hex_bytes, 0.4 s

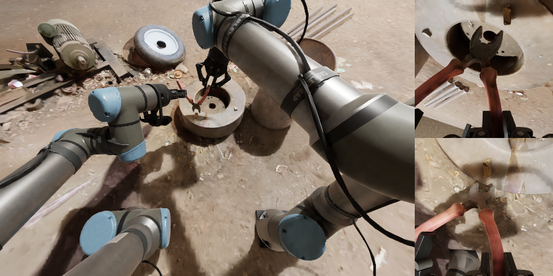R -13 435 407, -35 84 -42, 93 28 -23, 16. L -110 454 420, 43 62 66, -90 34 27, 14. Camera 747, -2 90 43, 100 2 0

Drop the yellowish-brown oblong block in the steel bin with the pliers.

8167E78388117F87E0D0882783D7FF7C37FC7EDFFF
